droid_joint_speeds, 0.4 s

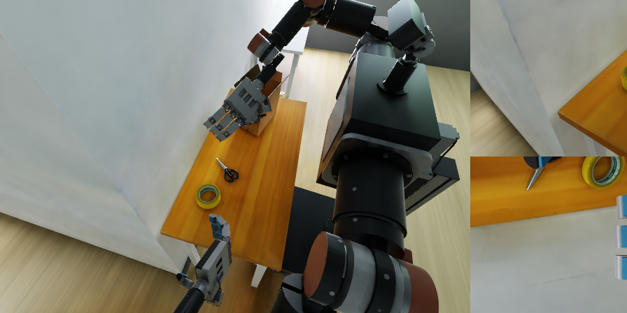R joints 7 93 138 67 -97 -27 -10, 432 3 301, 52 -22 -83, -63 -75 -20, 77, tips -101 -53 143, -125 -148 145, -95 -161 142, -68 -178 139. L joints -93 -52 -123 92 -102 -129 -26, 390 473 164, 94 -1 -34, -1 -100 2, 144, tips -104 36 147, -157 205 127, -127 221 127, -94 233 127. Camera 194 601 942, 22 -57 -79, -93 -36 0

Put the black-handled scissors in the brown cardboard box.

[-0.57, 0.26, -0.28, -0.38, 0.47, -0.14, -0.57, 0.44, 0.000, 0.000, 0.000, 0.000, 0.000, 0.000, -0.002, -0.002, 0.000, 0.000, 0.000, 0.000, 0.00, 0.00, 0.00, 0.00, 0.00, 0.00, 0.00, 0.01, 0.000, 0.000, 0.000, 0.000, 0.000, 0.000, 0.000, 0.000, 0.000, 0.000, 0.000, 0.000]
